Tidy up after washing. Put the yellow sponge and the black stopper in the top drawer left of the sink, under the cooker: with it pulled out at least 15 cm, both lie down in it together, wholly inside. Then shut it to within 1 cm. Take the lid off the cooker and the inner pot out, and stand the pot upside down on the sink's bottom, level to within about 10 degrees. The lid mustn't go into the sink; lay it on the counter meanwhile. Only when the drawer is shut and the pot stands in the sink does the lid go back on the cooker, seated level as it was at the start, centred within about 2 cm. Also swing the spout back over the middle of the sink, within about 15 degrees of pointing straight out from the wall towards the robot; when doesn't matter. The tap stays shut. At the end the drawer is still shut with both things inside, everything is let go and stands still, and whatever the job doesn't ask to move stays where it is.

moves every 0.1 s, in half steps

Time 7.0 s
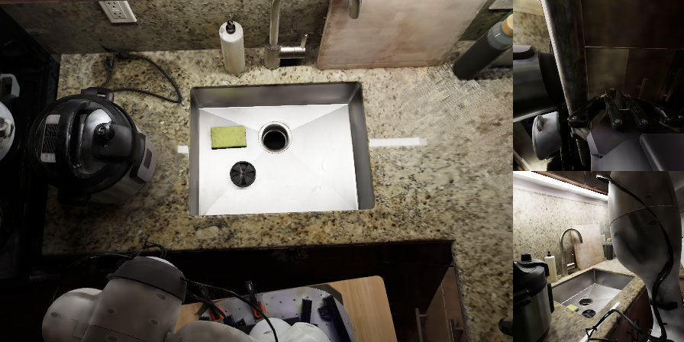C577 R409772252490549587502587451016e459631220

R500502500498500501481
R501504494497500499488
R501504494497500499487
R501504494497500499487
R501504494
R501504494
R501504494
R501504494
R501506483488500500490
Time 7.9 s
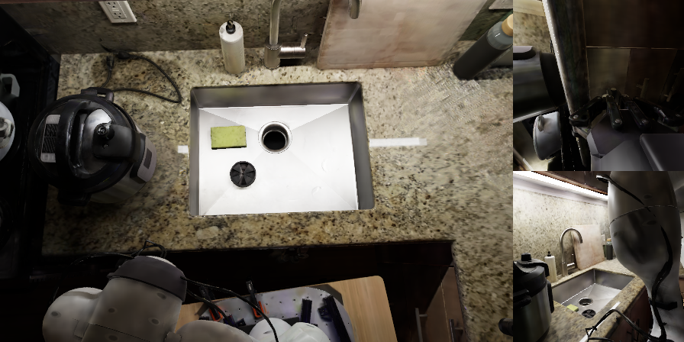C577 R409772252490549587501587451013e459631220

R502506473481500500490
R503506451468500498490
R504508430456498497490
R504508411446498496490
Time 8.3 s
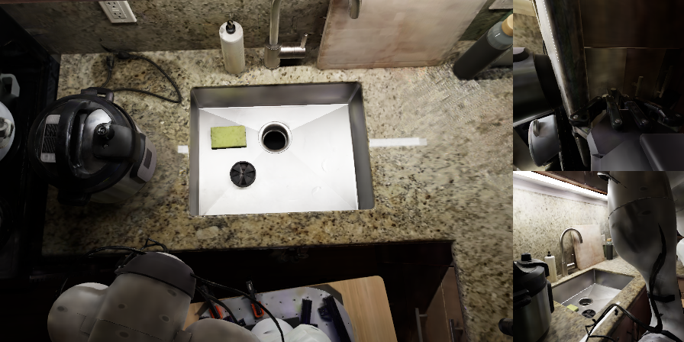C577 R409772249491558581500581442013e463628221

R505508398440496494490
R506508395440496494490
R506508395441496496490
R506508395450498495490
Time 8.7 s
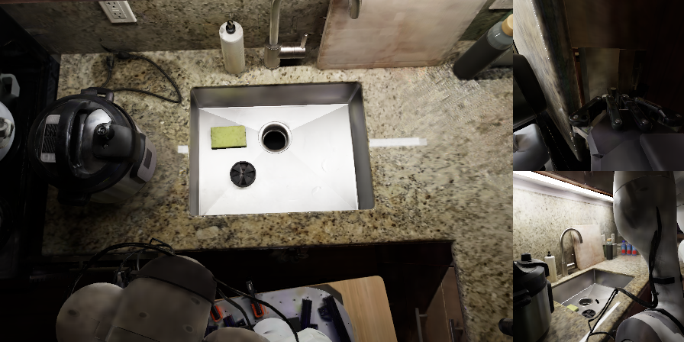C577 R409772238491576564501564423013e471622220

R507508397457498496490
R507506397469498496490
R508506394477498497490
R508506394482498497490
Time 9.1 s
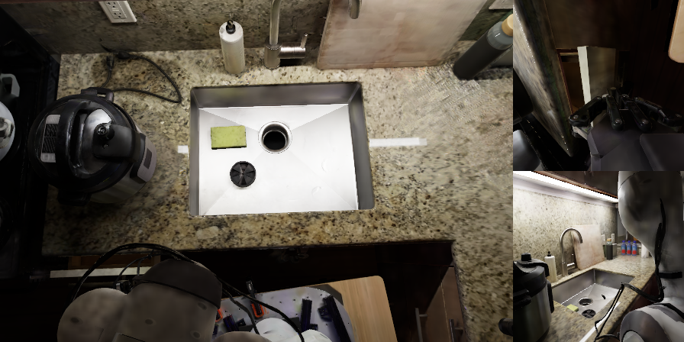C577 R409773227491584554502555416013e473620219

R506506395486498497490
R506506419489500497490
R507506423492500498490
R506506430494500499490
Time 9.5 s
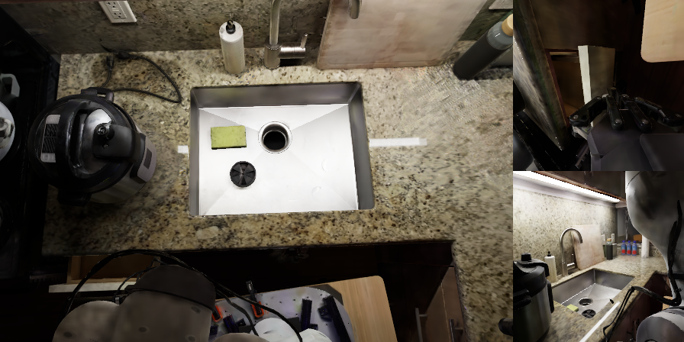C577 R410773218491585551503552415013e472619217

R506506433
R505506443
R505506447
R506506452
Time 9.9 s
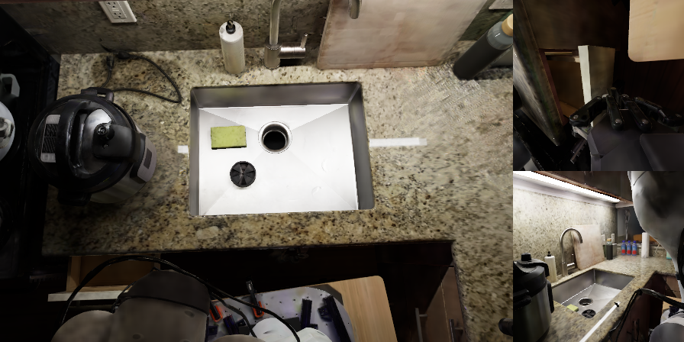C577 R410773212490586551504551414013e471619215

R506506456
R506506456
R504506457
R506506456
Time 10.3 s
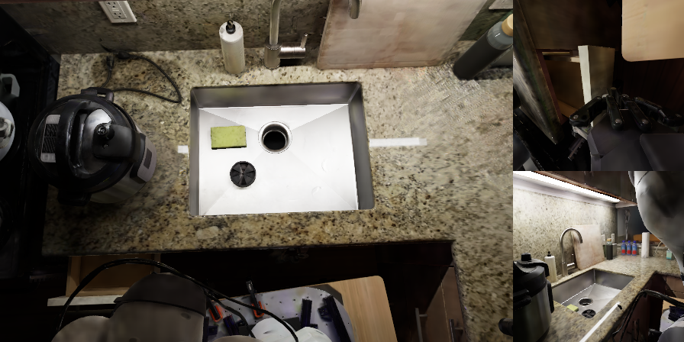C577 R410773209490586550504551414013e470619214

R505506462
R505506466
R505506474
R504506476
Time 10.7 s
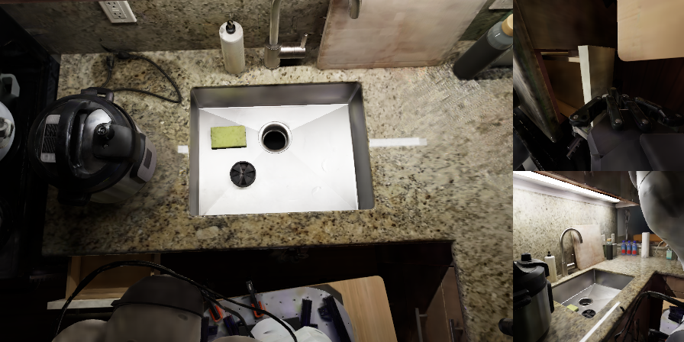C577 R410773207490586550504551414013e470619214

R505506478
R505506481
R504506483
R503506486
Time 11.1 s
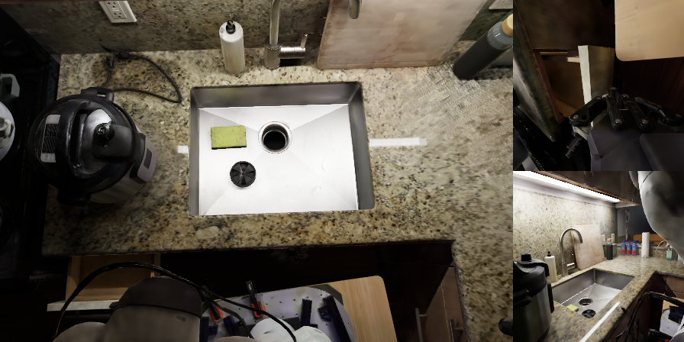C577 R410773206490586550504551414013e469619213

R504506488
R504506488
R504506488
R504506488
R504506491
R505506492
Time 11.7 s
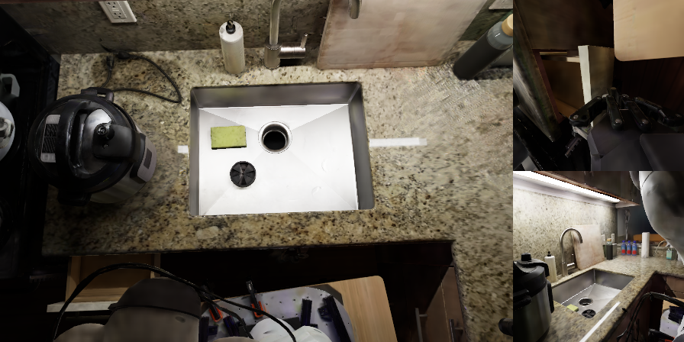C577 R410773206490586550504551414013e469619213

R503506493
R503506493
R503506493
R503506493
R502506496
R504506500
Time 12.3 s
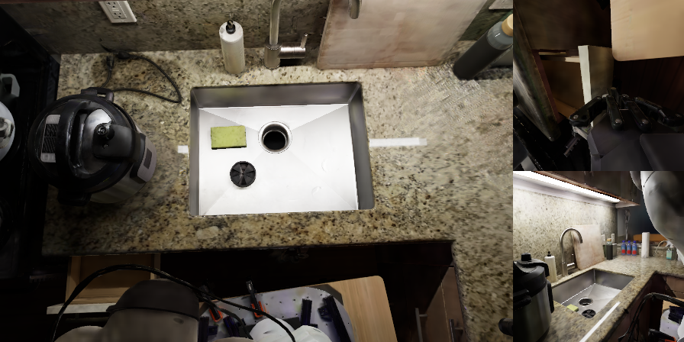C577 R410773204491586550504551414013e469619213

R504504502
R502504503
R502504503
R502504503
R502504503
R502504503
R502504503
R502504503499502498514
R502504503499502498512
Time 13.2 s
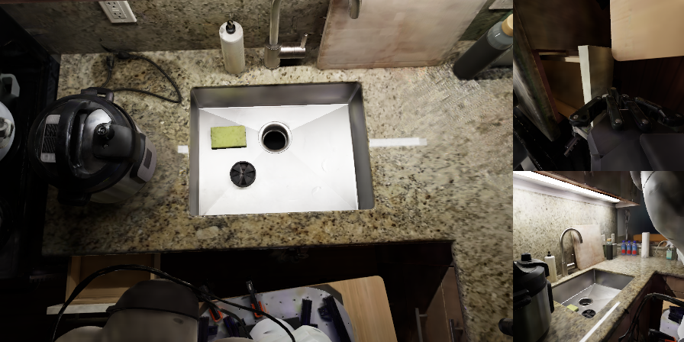C577 R410773204491586550504550414016e469619213

R502504503499502498512
R501500509
R498496513
R498496513
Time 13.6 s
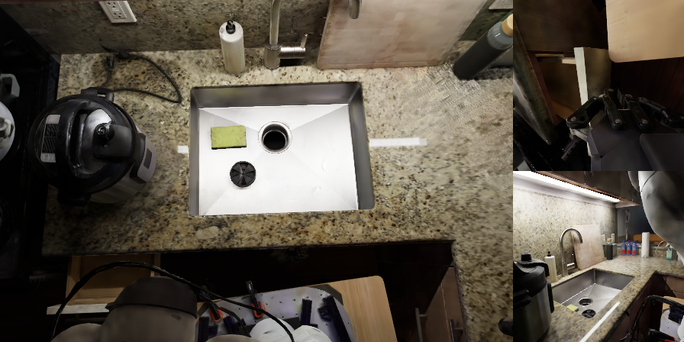C577 R411774203492587549503549413025e468620213

R497494511
R496492509
R497492507
R497492507
R499494506
R500470493
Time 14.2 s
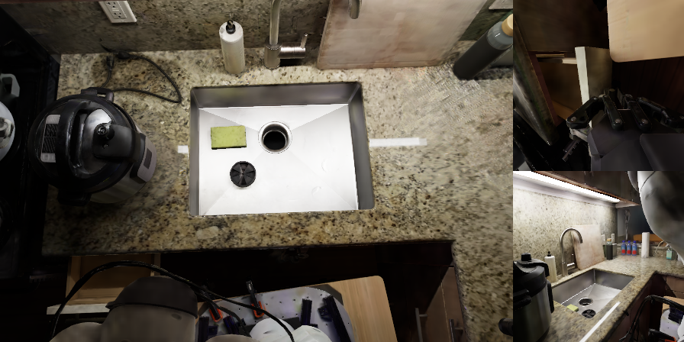C577 R411774204493587549503549413025e468620213

R502448480
R496408498504502510500
R494376520504508518500
R494358562507512526500
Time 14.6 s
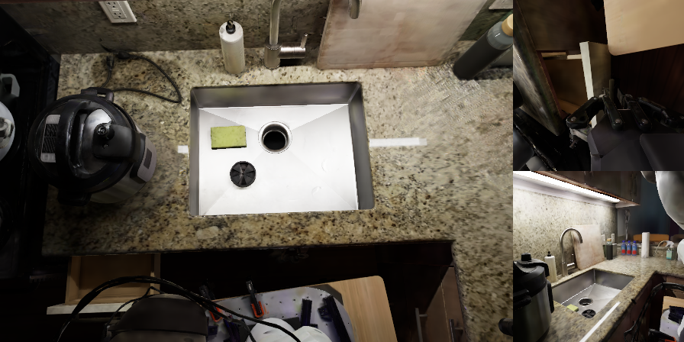C577 R408767201491588547499547412025e473615208

R498352595512516530500
R502352614514518534500
R505356615515520533500
R506358613515520533500
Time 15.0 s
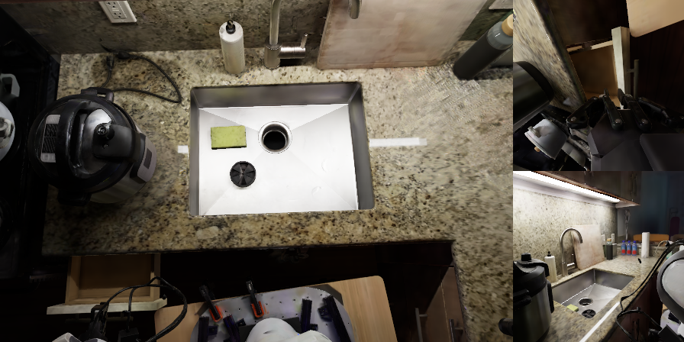C577 R403744215481584550480546414025e493605187

R505360612514520534500
R504364610513522532500
R505370607510522531500
R503376601509522530500
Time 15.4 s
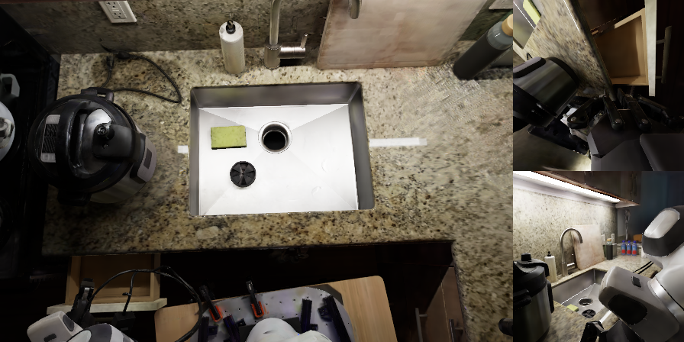C577 R399722232472578556461544419025e505604172

R501380598506522529500
R499384594506522529500
R497386594506522529500
R493386596505522527500
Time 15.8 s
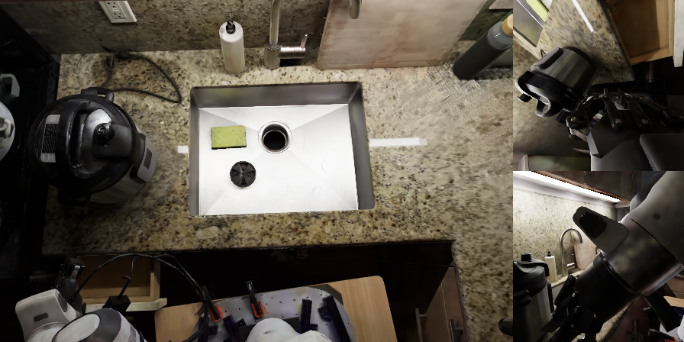C577 R397705244466571561447539425025e511605166

R492390601502524527500
R493394610497530525500
R495400614493532523500
R500410618488538519506
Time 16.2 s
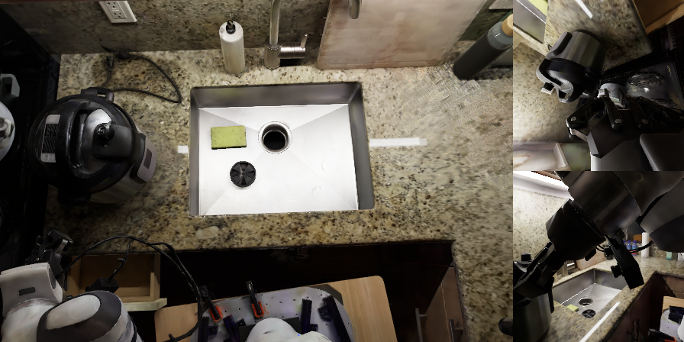C577 R395683260462565566429526434025e514605165

R503422620482542513506
R507442615474546507510
R507460611469546503505
R508482601464544499510
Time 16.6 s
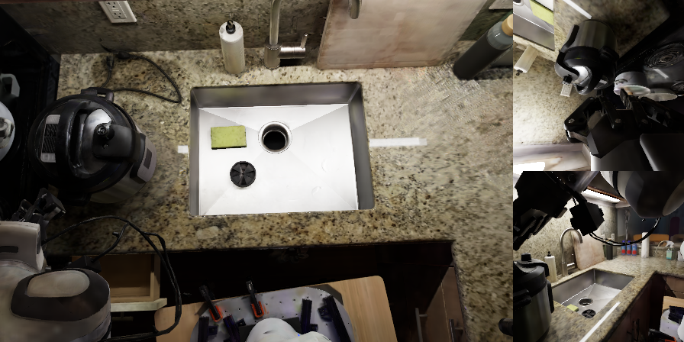C577 R397669274469567568415514448036e513604169

R509494591459542495506
R510504585458542493510
R509504584455540492505
R509504584455540492510
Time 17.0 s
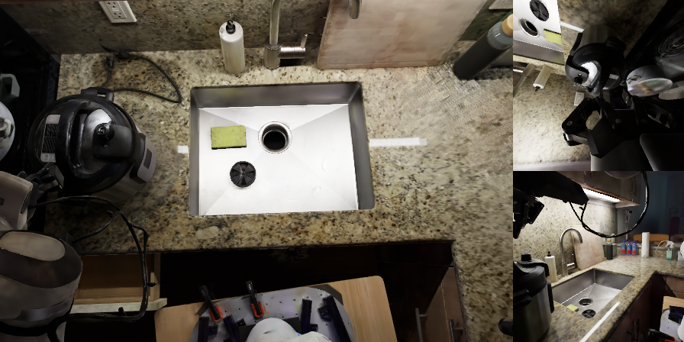C577 R400663286483579559405503469048e508603179

R510506581458538493506
R505512565467528492505
R503516559470526493505
R504518549472524493505
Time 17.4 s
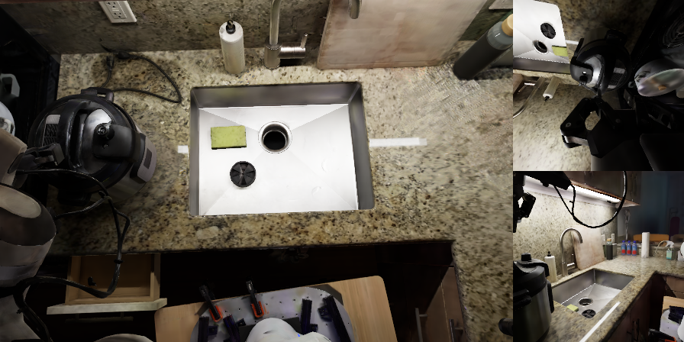C577 R401661294490586550402500481054e503603188

R507516545475524494500
R509516541478522495500
R508518535481520495500
R509520530481518495500
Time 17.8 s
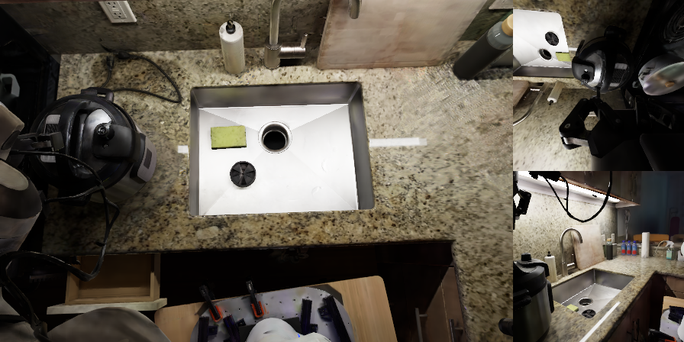C577 R402659299494590544401499488059e499603194

R510522527482518494500
R510522527482518494500
R510520527482518494500
R508522525483518496500
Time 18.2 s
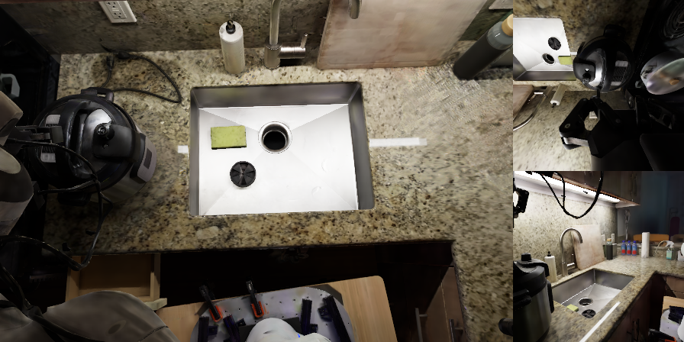C577 R402658302496592539400498494059e497604199

R507524519485514495500
R507526515488512496500
R508528509490510495500
R510528508490508495500
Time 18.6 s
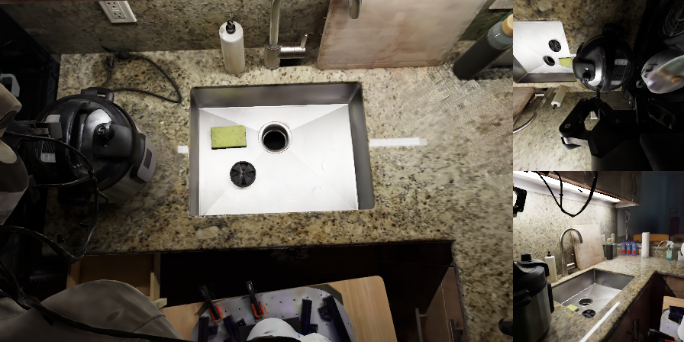C577 R402658303497593537400498496059e496605201

R510528508491508494500
R507524507493506497500
R501518506496504498500
R499508503
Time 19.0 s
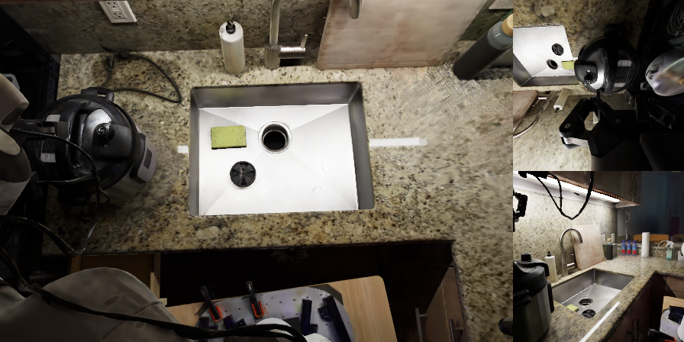C577 R403661304500594534400500499059e495606203

hold
R501496497
R501496497
R503498498
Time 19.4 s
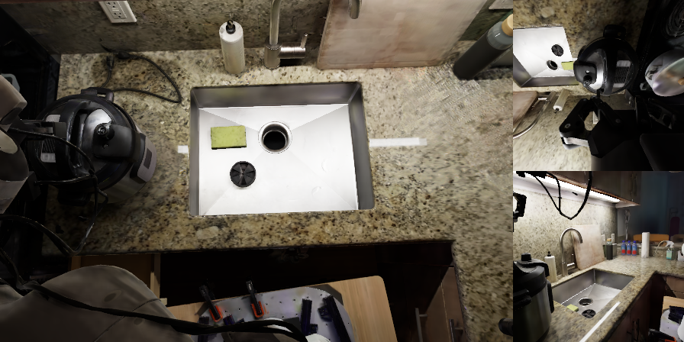C577 R403661304500594533400500499059e494606204

R504498500
R504498500
R504498500
R504498500
R504498500
R504498500
R503516505502502499500
R503536512
R502556518502506499500
R496568524
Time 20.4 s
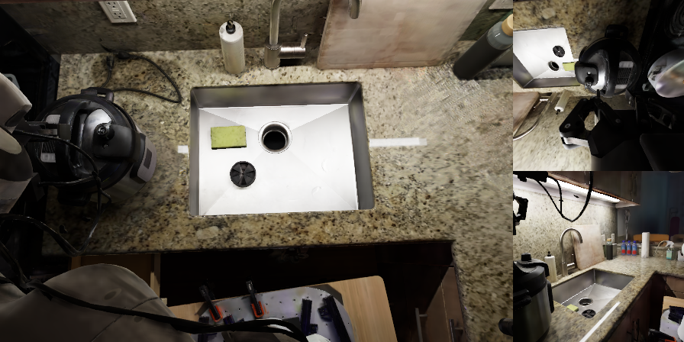C577 R404664304501594533400501501059e494606204

R490576530501506502495
R487578532501506502495
R488566531502504503495
R488554526
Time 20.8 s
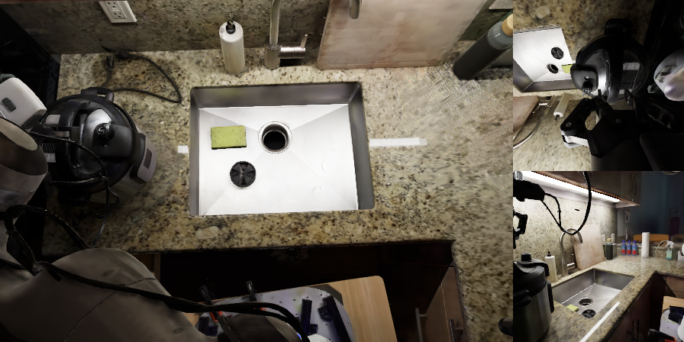C577 R404674307503595532400501504053e493607207

R490542522
R491534520
R492524517504500502460
R492518514504500502460
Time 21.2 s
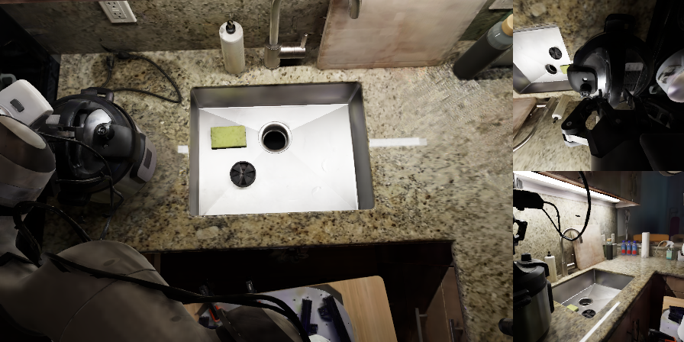C577 R403677309503595532400501505045e492607208

R491512512504500502460
R492510510504498502460
R492510510504498502469
R499512510503500501477
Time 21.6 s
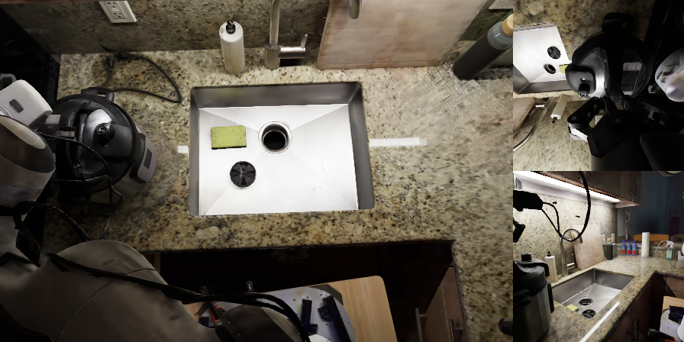C577 R403677309502594533400500504023e492607209

R499512510503500501477
R499512510502500499477
R500510504
R499510503
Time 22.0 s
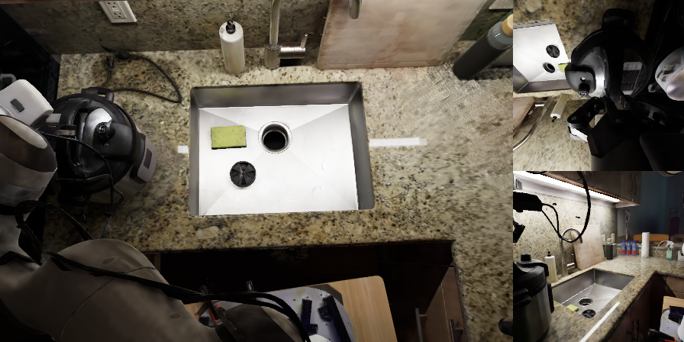C577 R402678310501594534400500504023e492608209

R498510501
R498510501
R500490500
R500470500
